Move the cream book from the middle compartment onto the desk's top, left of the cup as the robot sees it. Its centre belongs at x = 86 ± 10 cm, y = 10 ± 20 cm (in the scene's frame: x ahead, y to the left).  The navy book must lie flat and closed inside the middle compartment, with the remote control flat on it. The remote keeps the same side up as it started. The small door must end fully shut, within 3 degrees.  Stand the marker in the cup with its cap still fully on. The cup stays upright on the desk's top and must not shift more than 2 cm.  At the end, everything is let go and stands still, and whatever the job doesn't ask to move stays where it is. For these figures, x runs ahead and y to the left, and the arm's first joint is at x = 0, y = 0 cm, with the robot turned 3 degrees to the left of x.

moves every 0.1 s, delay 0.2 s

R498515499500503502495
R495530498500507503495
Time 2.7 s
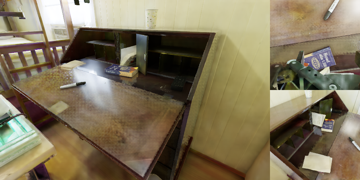C528 R442488421501600498429502571090e352416342

R494543498500510505500
R496537499501509504500
R497539499501510504495
R497540499501512504495
R496544499501513505500
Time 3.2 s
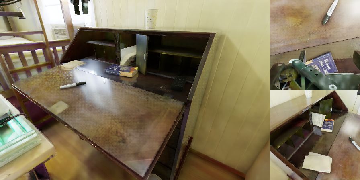C528 R439500420497600497434500575083e353416343

R497536499501511504500
R497538499501511504495
R497540500501512504495
R496545499501513505500
R497536499501511504500
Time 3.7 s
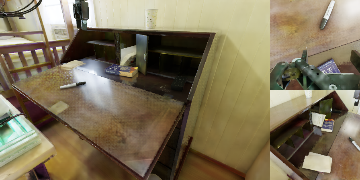C528 R437513420491600497443497582076e356416346

R498538499501511504494
R497539499501512504494
R496545499501513505500
R497537499501511504500
R498538499500511504495
